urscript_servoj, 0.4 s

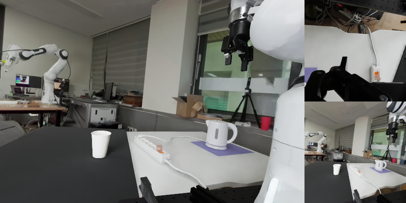R joints -5 -38 -14 -143 -6 99 -25, 301 -112 444, -10 7 -99, -16 98 8, 88. Camera -168 338 311, 96 -27 -4, -27 -96 10
servoj([-0.0840, -0.6708, -0.2488, -2.4993, -0.0968, 1.7257, -0.4352])
rq_move(1)

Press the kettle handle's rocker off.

servoj([-0.0909, -0.5781, -0.3232, -2.4777, -0.0776, 1.8299, -0.4428])
rq_move(127)
